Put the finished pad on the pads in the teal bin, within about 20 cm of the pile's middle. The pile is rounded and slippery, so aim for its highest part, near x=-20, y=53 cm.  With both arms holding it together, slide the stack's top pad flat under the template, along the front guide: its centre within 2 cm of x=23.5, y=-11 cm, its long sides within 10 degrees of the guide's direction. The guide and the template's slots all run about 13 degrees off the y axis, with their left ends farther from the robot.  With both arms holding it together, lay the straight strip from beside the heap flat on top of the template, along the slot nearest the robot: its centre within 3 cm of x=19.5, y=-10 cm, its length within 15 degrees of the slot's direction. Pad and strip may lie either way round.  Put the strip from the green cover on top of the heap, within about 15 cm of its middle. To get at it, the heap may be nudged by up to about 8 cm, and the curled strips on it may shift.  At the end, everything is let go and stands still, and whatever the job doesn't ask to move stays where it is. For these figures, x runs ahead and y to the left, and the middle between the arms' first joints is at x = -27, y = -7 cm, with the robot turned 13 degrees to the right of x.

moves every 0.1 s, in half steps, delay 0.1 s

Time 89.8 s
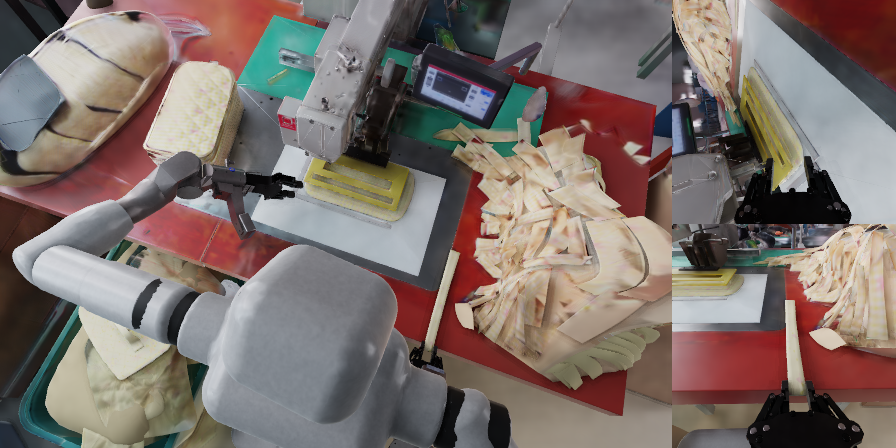C569 R552756274534543584593499463021e581683179 L475750370584553511449585483039e370687305

R502472499
R502472499
R500472500
R501482502
R501494502
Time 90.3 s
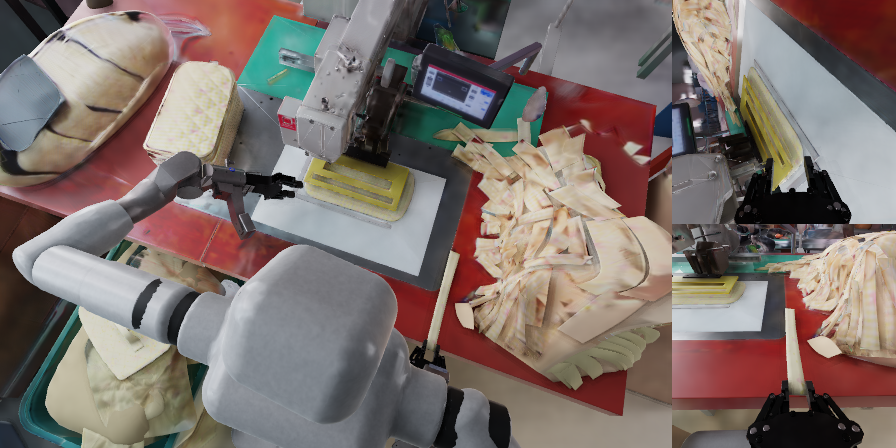C569 R552750274534543584593499463021e583679180 L475750370584553511449585483039e370687305

R503498501
hold
R503486501
R502474499
R500474500
R499478498506500498490
